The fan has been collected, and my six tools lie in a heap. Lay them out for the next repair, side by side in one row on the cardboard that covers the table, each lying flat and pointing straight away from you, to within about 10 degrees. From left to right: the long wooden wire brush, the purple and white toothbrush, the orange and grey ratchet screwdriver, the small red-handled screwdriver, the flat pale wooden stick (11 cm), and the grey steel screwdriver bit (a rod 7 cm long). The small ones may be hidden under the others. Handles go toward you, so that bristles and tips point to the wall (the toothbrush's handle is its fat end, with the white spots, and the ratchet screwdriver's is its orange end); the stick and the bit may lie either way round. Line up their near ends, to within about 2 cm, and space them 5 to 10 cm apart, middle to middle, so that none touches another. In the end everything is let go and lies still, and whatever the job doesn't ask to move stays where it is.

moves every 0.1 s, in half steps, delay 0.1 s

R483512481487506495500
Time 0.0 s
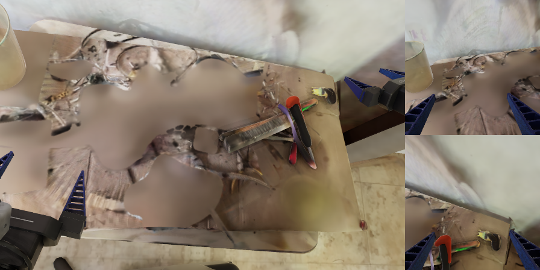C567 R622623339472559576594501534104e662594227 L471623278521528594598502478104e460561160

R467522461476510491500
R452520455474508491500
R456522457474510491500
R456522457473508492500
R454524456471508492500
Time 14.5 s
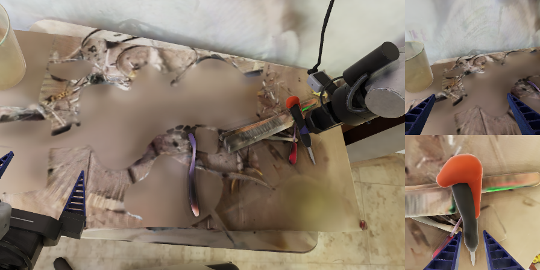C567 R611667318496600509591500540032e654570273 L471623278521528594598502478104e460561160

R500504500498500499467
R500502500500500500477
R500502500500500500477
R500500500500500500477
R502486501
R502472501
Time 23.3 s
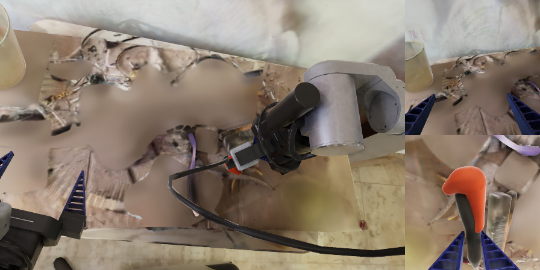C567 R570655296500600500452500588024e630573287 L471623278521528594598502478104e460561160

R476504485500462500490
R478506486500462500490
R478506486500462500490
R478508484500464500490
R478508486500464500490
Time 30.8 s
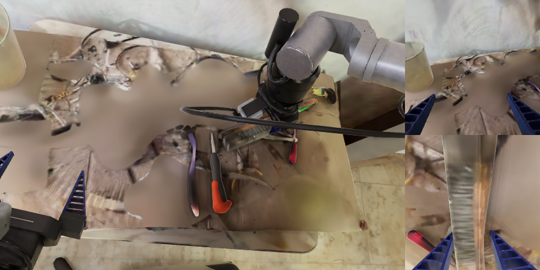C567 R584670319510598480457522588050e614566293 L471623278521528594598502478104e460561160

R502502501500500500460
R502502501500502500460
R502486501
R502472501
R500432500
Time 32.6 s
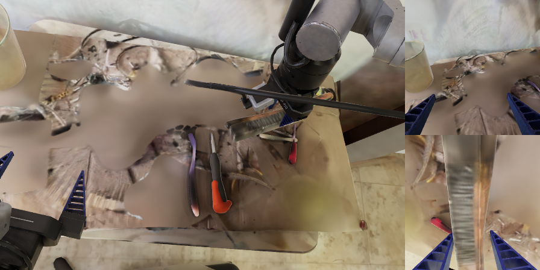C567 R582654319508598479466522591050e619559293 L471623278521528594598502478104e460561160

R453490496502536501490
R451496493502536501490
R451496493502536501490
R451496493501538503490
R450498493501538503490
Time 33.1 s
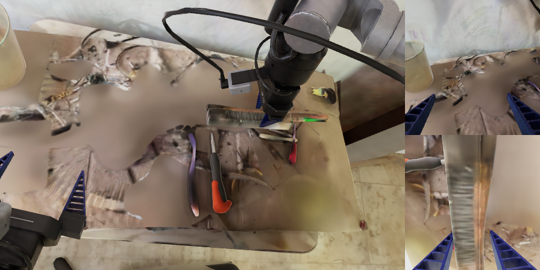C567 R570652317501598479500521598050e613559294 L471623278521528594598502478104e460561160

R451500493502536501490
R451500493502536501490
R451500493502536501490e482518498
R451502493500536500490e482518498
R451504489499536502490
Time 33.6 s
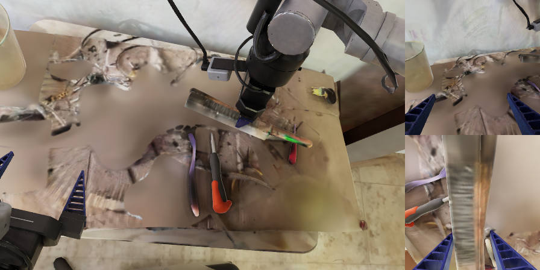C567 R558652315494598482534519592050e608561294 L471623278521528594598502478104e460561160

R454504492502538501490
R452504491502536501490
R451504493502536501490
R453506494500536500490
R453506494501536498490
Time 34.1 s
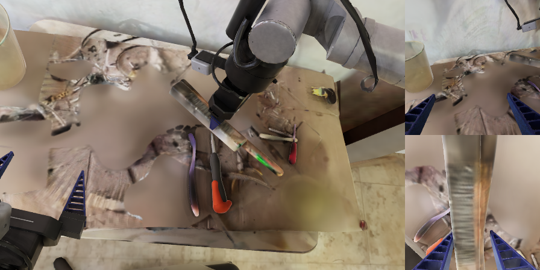C567 R547654313488598486562519576050e604563293 L471623278521528594598502478104e460561160

R453506494503536499490
R455508495503536499490
R458510493501536498490
R455510495503536499490
R456510497503536499490
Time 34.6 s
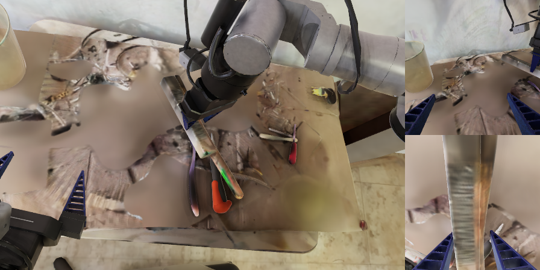C567 R533656311485599491587517547050e596565292 L471623278521528594598502478104e460561160

R458512493500536500490e472518490
R457516495501536498490e471520487
R457518491500536500490
R470526494500526500490
R490534499500514500490
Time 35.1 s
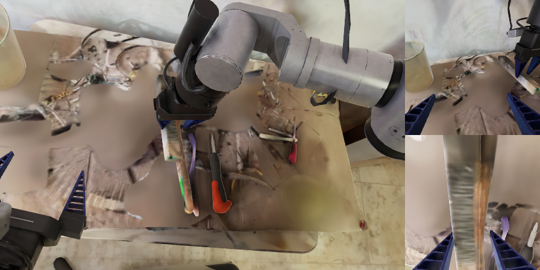C567 R522660309484599497597516516050e588569289 L471623278521528594598502478104e460561160

R497534501501510498490
R497526501501508498490
R496520499500506500490
R500514500
R500512500
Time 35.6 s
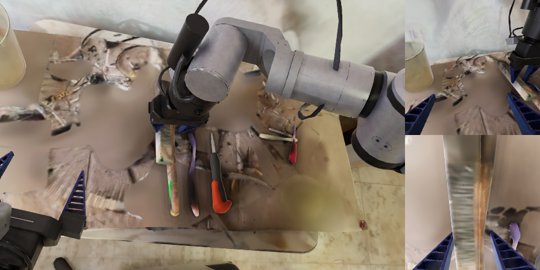C567 R520666309484599499598516508050e585572287 L471623278521528594598502478104e460561160

R500514500
R502516501
R502516501
R502510501
R502504501500502500518
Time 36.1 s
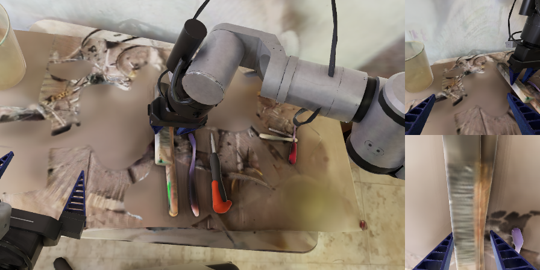C567 R520669309484599499598516508050e584574286 L471623278521528594598502478104e460561160

R502504501500500500518
R502504501500500500515
hold
hold
hold
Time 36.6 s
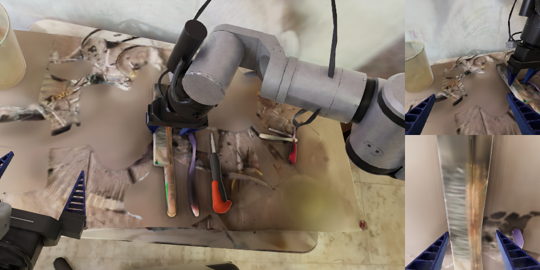C567 R520670309484599499598516507067e585574286 L471623278521528594598502478104e460561160

R500468500
R500436500
R530426500503500499494
R564436493503502497494
R575458493504502495490
R569476491501500496493
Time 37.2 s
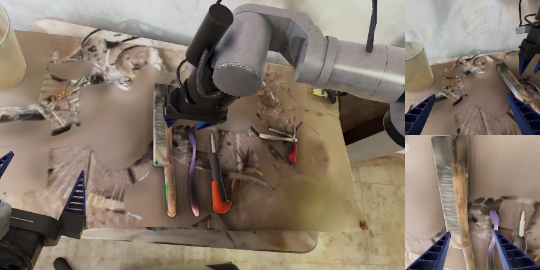C567 R529656309486599501599514504061e596566292 L471623278521528594598502478104e460561160

R567486490501500496500
R570490493501502496492
R570492489501502496492
R569494491501502496495e565500496
R569496491501502496492e562504492
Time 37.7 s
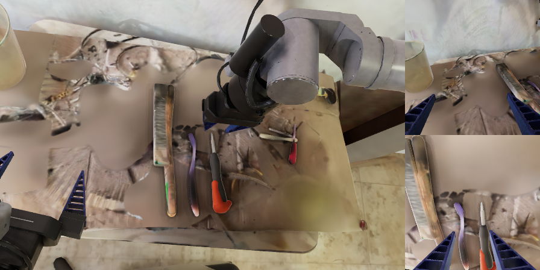C567 R547653307490599503599510503049e614561293 L471623278521528594598502478104e460561160

R567496492501504496493
R567494492
R569498491501502496492
R571500491503504497492
R567500492501504496495
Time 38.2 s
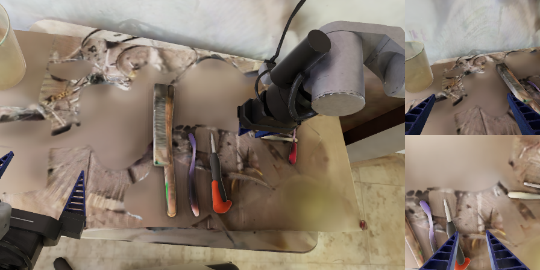C567 R566652306493600505600507500038e629559291 L471623278521528594598502478104e460561160

R568504493501502496494
R571504491501502496495e556502473
R572506489501504496500e555504471
R567506492
R566506494501502496500
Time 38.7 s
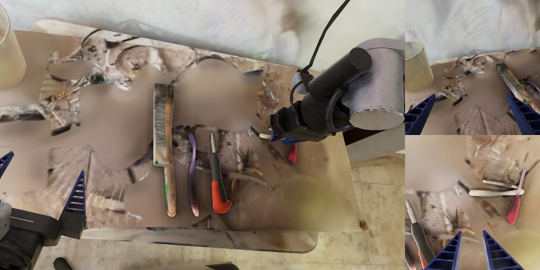C567 R584653304496600507600504497031e643558285 L471623278521528594598502478104e460561160

R561508494501504496500
R538506494
R531510496501502498500
R527514497
R529516496
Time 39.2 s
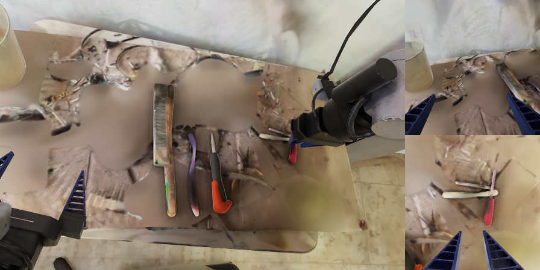C567 R596655303499600508600502495031e651556279 L471623278521528594598502478104e460561160

R522512497501502498500
R520510498
R514508496
R514506496
R513506498
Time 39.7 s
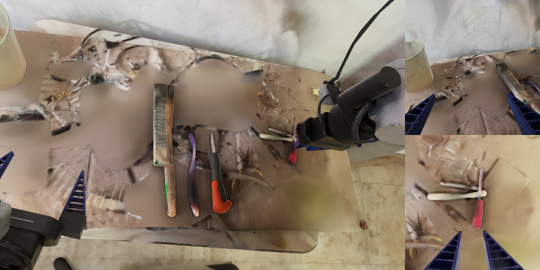C567 R601658303500600509600501493031e654557277 L471623278521528594598502478104e460561160

R513506498501502498500
R513506498
R507504498
hold
hold
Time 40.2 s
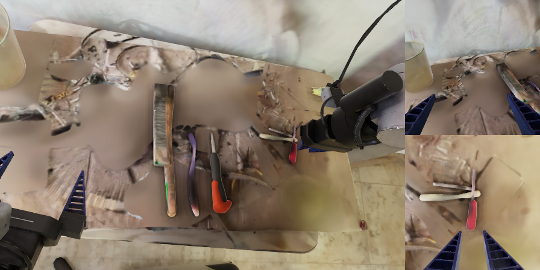C567 R603659303500600509600500493031e655557276 L471623278521528594598502478104e460561160

hold
R500528500500506500500
R498556499500514500500
R502556494498512499500
R503544499
R502530501
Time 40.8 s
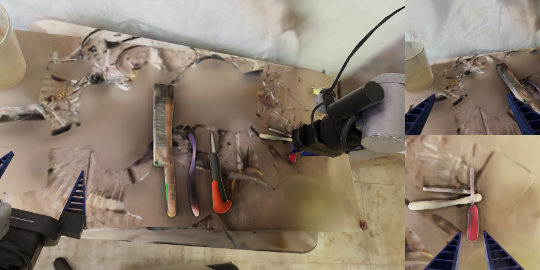C567 R603668303501600509599500486031e653562277 L471623278521528594598502478104e460561160

R501522498
R500512500500500500468
R500504500500500500468
R502500501500500500483
R502500501500500500484
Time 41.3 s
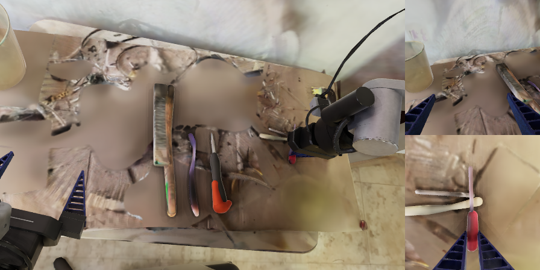C567 R603672302501600509599500486016e652564277 L471623278521528594598502478104e460561160

R500500500500500500484
R500500500500500500484
R500486500
R500470500
R499440504
R496420505
R495448507e510482495
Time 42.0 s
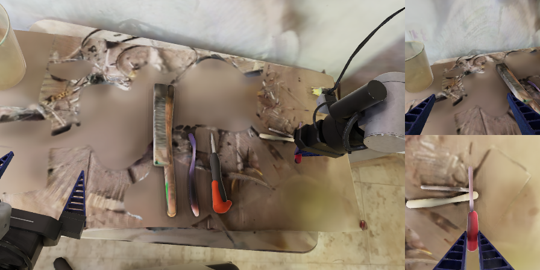C567 R604664302501600508599500486016e654561277 L471623278521528594598502478104e460561160

R494484504e503504497
hold
R496498501
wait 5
R480488480496496499490
R460476463494492500490
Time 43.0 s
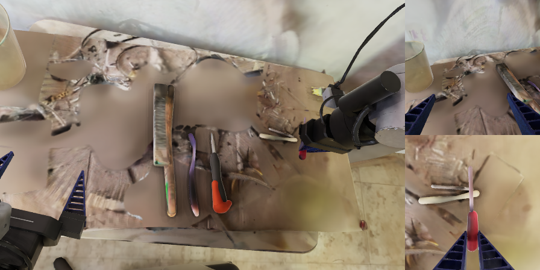C567 R603659302501600508599500486016e655559276 L471623278521528594598502478104e460561160

R456474463495490502490
R457488461496492501490
R448498454496490501490
R450500455496490501490
R455504454496490501490
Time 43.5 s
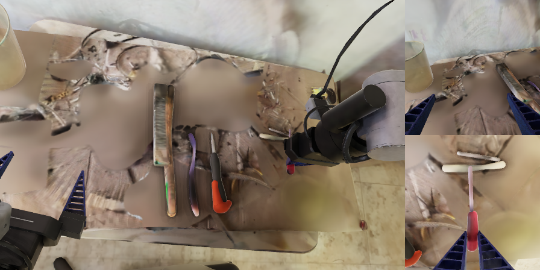C567 R592656292500600504600500493016e650560280 L471623278521528594598502478104e460561160

R453508453496490501490
R455510452494490500490
R457514455494490498490e461540514
R455518454494492498490e456544510
R453518453494492500490
